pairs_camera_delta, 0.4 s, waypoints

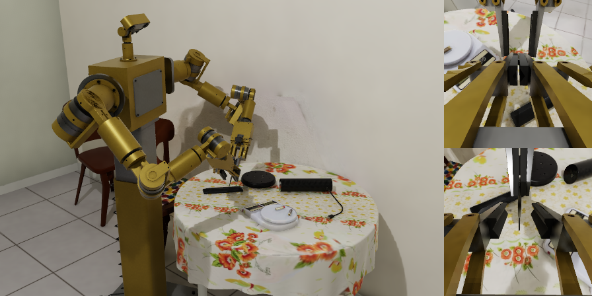R 35 122 1875, 24 44 86, 94 12 -32, 38. L 47 96 1900, -24 89 -38, -94 -12 31, 2. Camera 875, 0 -94 -34

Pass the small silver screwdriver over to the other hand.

R: position x=-9 y=-19 z=-35 grip=+2 | L: position x=+2 y=-2 z=+1 rotation rx=-0.1 ry=+0.0 rz=-0.2 grip=-2
